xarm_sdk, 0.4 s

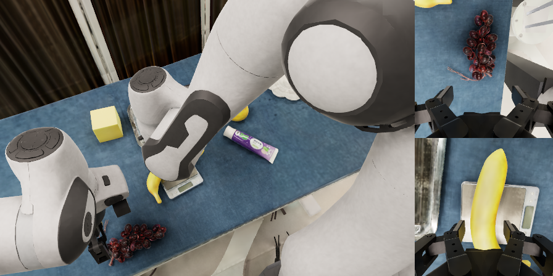R 404 -49 44, 0 0 -100, -98 -21 0, 56. L 250 145 127, -9 6 -99, -99 -7 9, 85. Camera 3 0 802, 48 -20 -85, -39 -92 0
right.set_servo_cartesian([403.6, -48.9, 44.0, 179.7, 0.1, -77.8])
right.set_gripper_position(560)
left.set_servo_cartesian([250.3, 144.7, 126.6, 174.8, 3.6, -86.4])
left.set_gripper_position(848)

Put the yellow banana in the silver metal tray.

right.set_servo_cartesian([403.8, -48.3, 43.5, 179.8, 0.1, -77.8])
right.set_gripper_position(158)
left.set_servo_cartesian([249.7, 137.5, 121.7, 174.8, 3.6, -86.4])
left.set_gripper_position(850)
